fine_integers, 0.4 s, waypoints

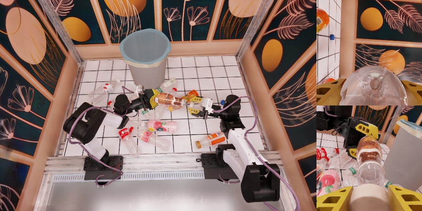R 218 -146 223, 37 92 -10, 88 -32 34, 35. L 286 12 200, 35 -94 5, 6 8 100, 55. Camera -188 -1 952, 49 1 -87, -2 -100 -3
21844,-14605,22313,-14352,-13786,-16503,3508,28635,1203,20044,14879,3308,2178,5480

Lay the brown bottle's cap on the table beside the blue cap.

22602,-17947,21697,-17919,-11740,-15832,0,34994,5042,30047,14545,3276,7017,1441
